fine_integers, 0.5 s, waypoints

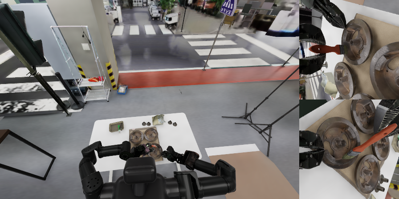R 336 -194 51, 46 55 -70, 77 -64 0, 0. L 371 -95 156, 45 -57 -69, 81 59 4, 22. Camera -67 -39 1278, 69 -4 -73, -5 -100 0
33563,-19377,5125,-23789,-11193,-9992,0,37092,-9516,15617,10936,21008,-4160,2178

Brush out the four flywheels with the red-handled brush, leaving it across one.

33407,-19490,4910,-23851,-11192,-9875,0,35718,-10975,13502,11036,21246,-4232,0
